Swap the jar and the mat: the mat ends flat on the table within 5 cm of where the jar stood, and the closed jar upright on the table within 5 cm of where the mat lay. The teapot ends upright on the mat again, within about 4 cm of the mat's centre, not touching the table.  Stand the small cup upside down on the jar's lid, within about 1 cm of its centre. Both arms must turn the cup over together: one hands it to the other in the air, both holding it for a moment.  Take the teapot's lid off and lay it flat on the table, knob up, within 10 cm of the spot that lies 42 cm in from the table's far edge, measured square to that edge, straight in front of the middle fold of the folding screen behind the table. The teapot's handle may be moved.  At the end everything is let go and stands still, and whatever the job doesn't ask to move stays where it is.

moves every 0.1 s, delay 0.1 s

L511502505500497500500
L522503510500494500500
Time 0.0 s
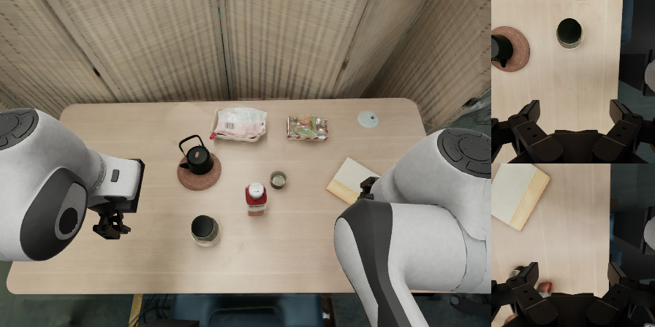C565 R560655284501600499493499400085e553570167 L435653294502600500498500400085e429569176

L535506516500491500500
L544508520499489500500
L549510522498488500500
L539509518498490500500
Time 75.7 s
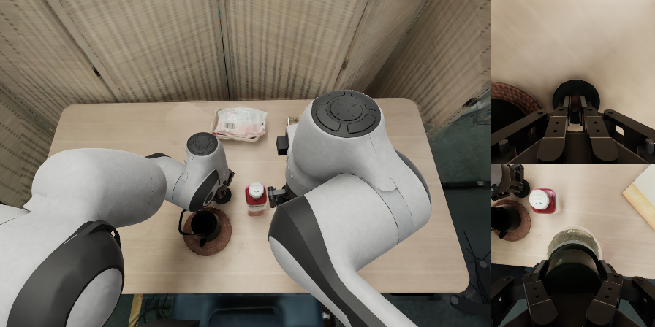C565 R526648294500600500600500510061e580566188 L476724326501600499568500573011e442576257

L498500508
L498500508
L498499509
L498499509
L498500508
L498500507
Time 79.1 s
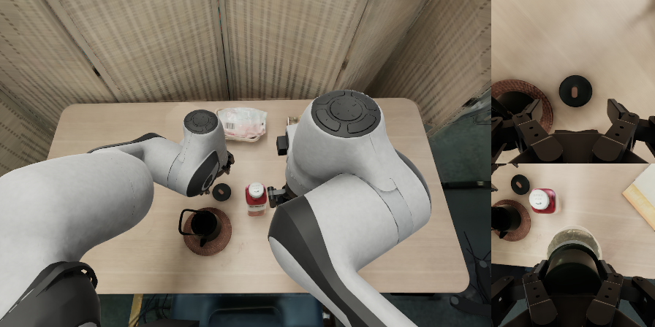C565 R526648294500600500600500510061e580566188 L475705330498600499567502574082e441569245

L497456491500502497500
L487461487501502497500
L478467481
L469470476
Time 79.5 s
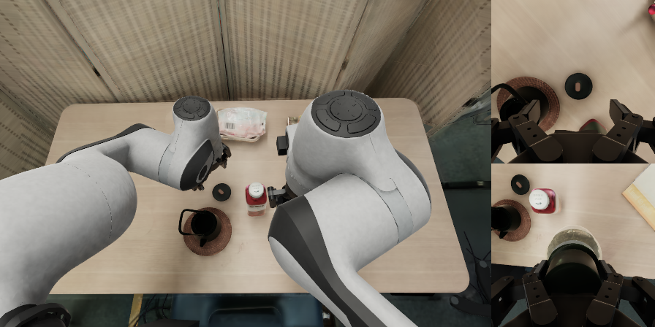C565 R526648294500600500600500510061e580566188 L473695329498600499567502574085e439566238

L473476477
R495500505 L469480475
R489500509 L466484473
R484501514 L461486470
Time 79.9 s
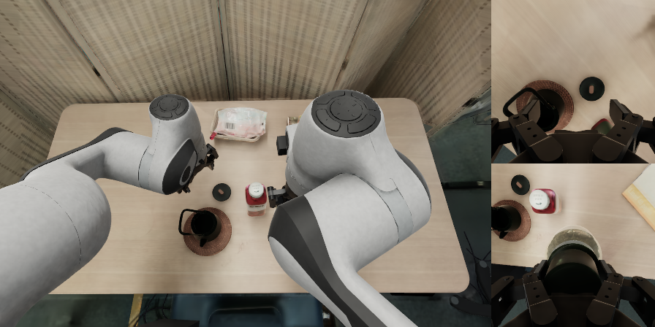C565 R526648294500600501600500510061e580566189 L463688325498600498567502574085e436563229

R484501513 L468488473
R476500520 L467488473
R468499526 L466487472
R462498532 L462487470
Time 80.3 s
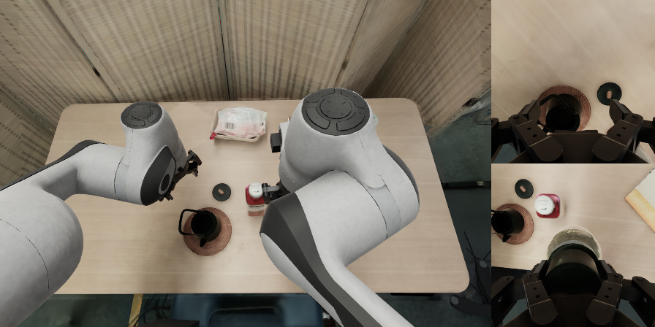C565 R522649297499600502599501510061e578565191 L453686319498600498567503574085e434561221

R466499529 L469488474
R465500532 L468488474502501498500
R464500533 L467488473502501498500
R461499536 L462488472502501498500
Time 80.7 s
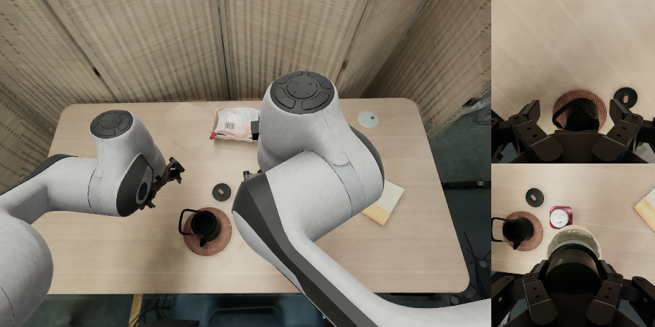C565 R514648303499600502599501511061e571562199 L442684313499600497567503574085e432561213

R466499531 L468489475502502498500
R465500532 L466489475503502499500
R463500533 L465489474503502499500
R460500535 L461489472503502500500
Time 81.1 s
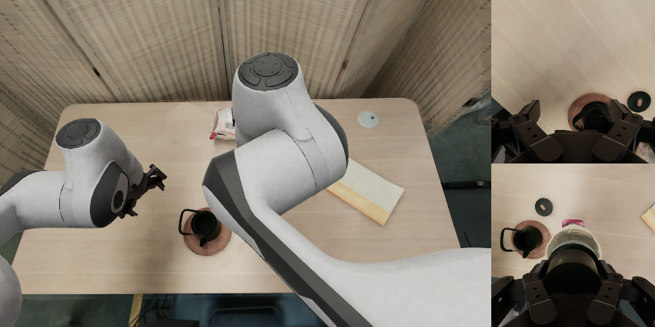C565 R505648311499600501599501511061e563561207 L432682307500600497566502575085e430561205

R466500530 L468490476503502500500
R464500532 L473491478503502500500
R462500534 L478491481503503499500
R458499537 L478492481502503499500
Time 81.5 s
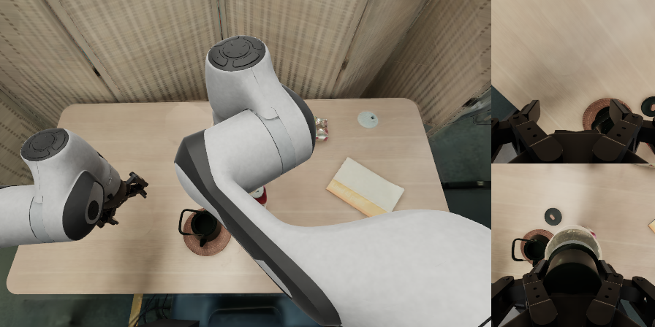C565 R496648318499600502599501511061e554561215 L421680302500600497566502575085e430562198

R466500529 L484494485502503500500
R465501529 L491495489502502500500
R464502530498500498490 L497497492502502500500
R460501533497500498490 L500497494502502500500
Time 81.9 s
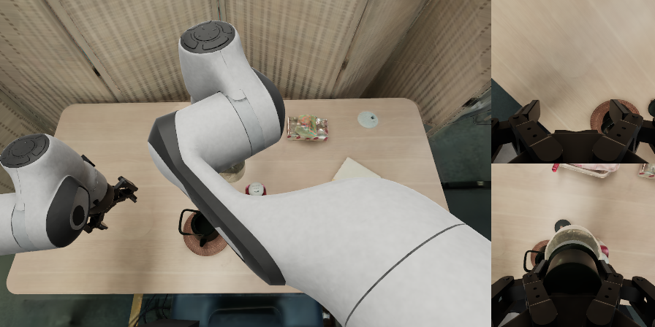C565 R486649326498600503599501510061e546563222 L417679299500600497566502575085e430562194

R468500526497500498490 L500498494502503500500
R466503527497500498490 L500498494502502500500
R465507529497500498490 L500498495
R461508532 L500498496
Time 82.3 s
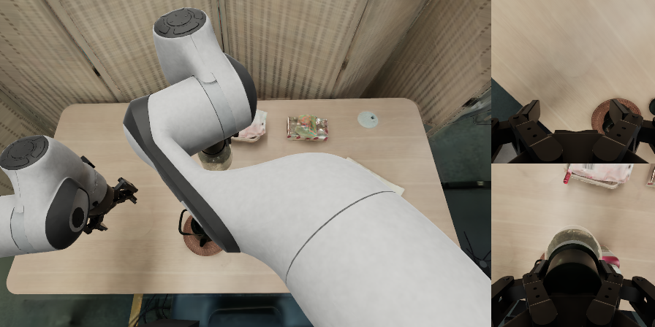C565 R479649332499600502599501510061e538566228 L417679298500600498567502574085e430563193

R469507526 L500498499
R469513527 L501499500
R469518527 L501500502
R467522529 L501501502
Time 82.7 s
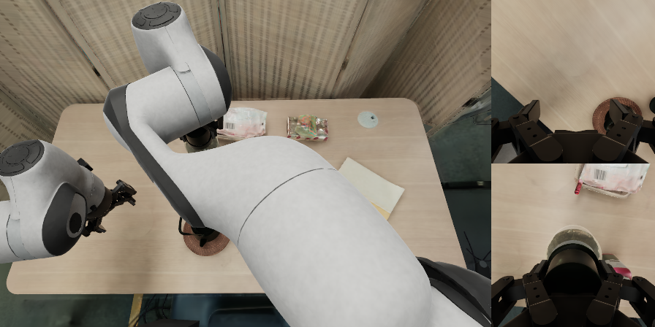C565 R469652340499600502599500510061e529572236 L417678297500600499568501574085e430563190

R473518523 L501502502
R476525520 L501502502
R478531518 L501502502
R478537518 L500502502
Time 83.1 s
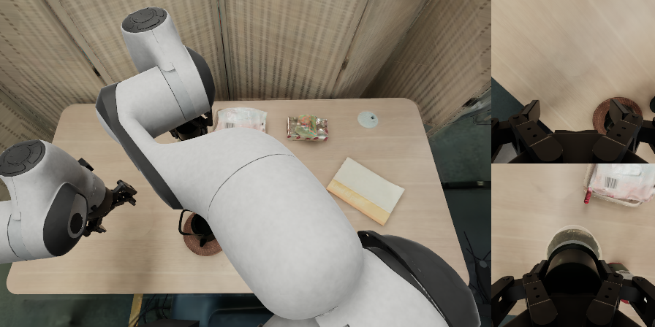C565 R462659346500600501599500510061e523578243 L417678297500600499568501573085e430563190

R482528515 L500502502
R485533513 L500502502
R487536510 L501502502
R489542508 L501501502
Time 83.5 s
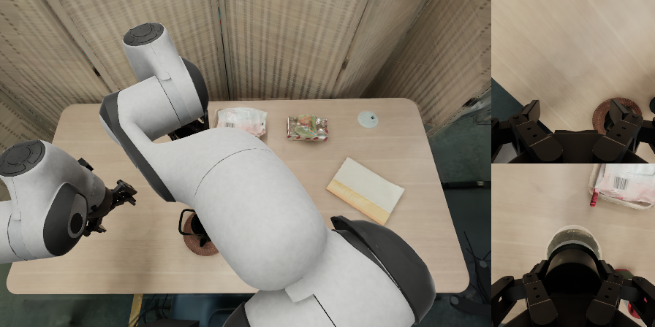C565 R459669349501600500599499511061e519584248 L417678297499600499568501573085e430563190

R491533506
R493537503
R494540501
R495545500
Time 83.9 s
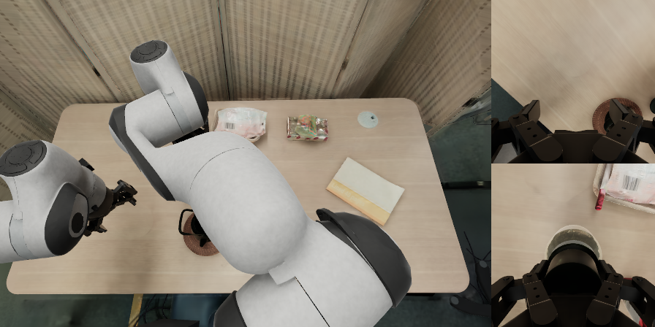C565 R457680350501600500599499510061e516588251 L417679297500600499568501574085e430563191

R495535499
R496535499
R496532499
R496530499
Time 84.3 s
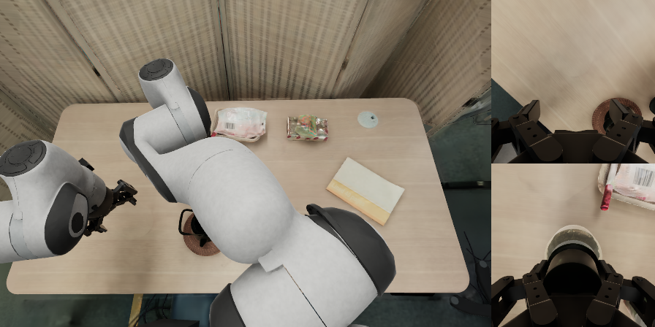C565 R457691351501600500599499510061e515591253 L417678297500600499568501574085e430563191

R496528498
R496522498
R496518499
R496515499
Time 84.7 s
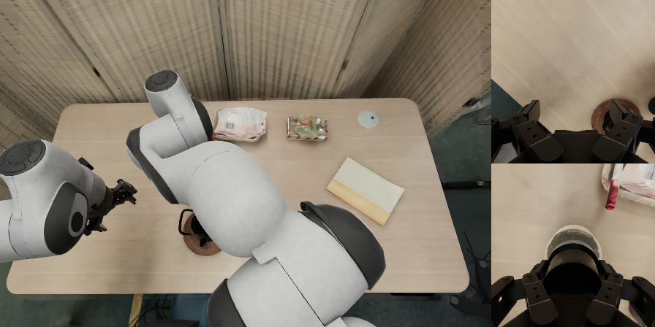C565 R457699350501600500599499510061e514593254 L417678298500600500568500574085e430563191

R496514499
R496512499
R496512498
R496513498
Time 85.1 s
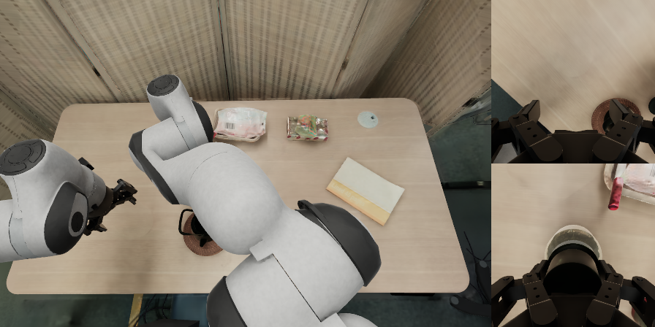C565 R457701351501600500599499510061e513595255 L417678298500600499568501574085e430563191

R496513498
R496511498
R497508499
R497506499
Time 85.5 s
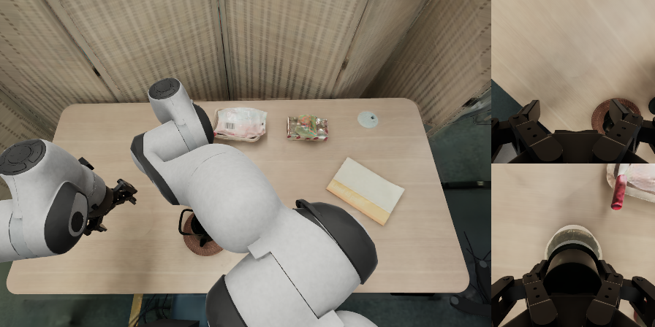C565 R457704350501600500599499510061e513596255 L417678298500600499568501574085e430563191

R497504499
R496504498
R496504498
R496503498
R498503499
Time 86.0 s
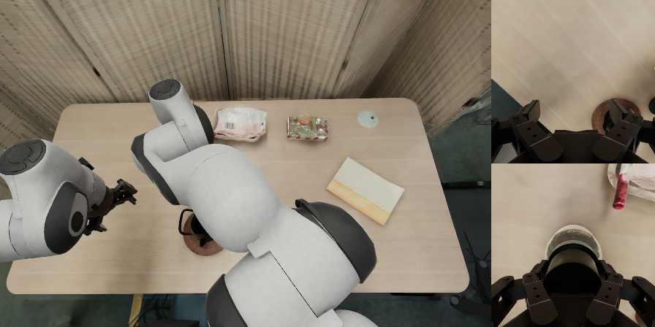C565 R457705350501600500600499510061e513596256 L417678297500600499568501574085e430563191

hold
hold
R499501500500500500524
R500501500500500500524
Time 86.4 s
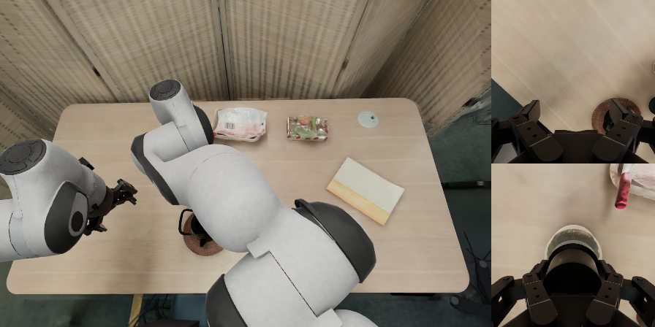C565 R456705350500600500599500510061e513596256 L417678297500600499568501574085e430563191

R500501500500500500524
R500501500500500500518
R500488499500500500509
R501475499
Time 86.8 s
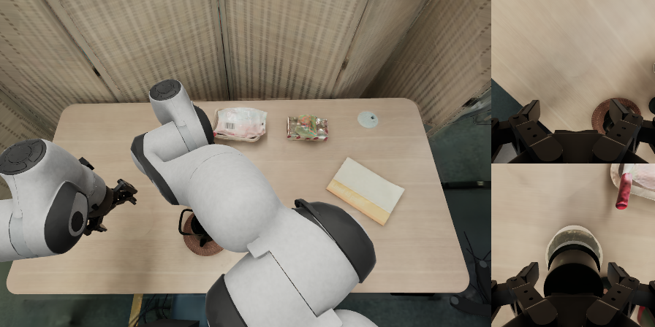C565 R456705350500600500599500510085e513596256 L417678297500600499568501574085e430563191

R501452499
R502432498
R504419496
R506413496
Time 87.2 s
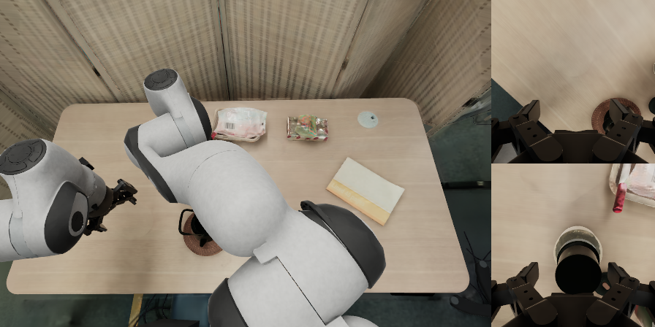C565 R454694351498600501599502510085e514592254 L417678297500600499568501574085e430563191

R509424496499500497500
R511438497500501496500
R512464498500501495500
R511484499499502495500
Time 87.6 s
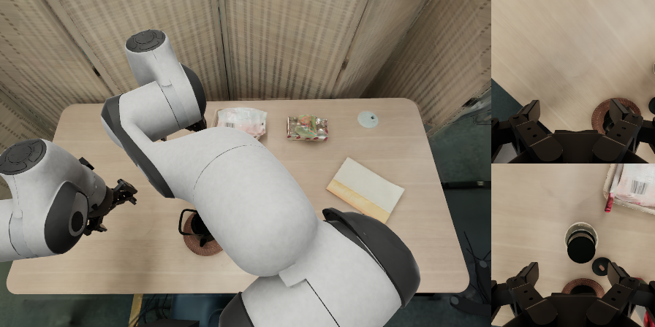C565 R453671350495600501599504512085e518586250 L417678297500600499568501574085e430563191

R511497499499502495500
R510501500499502495500
R510501501499502495500
R509501501499502495500
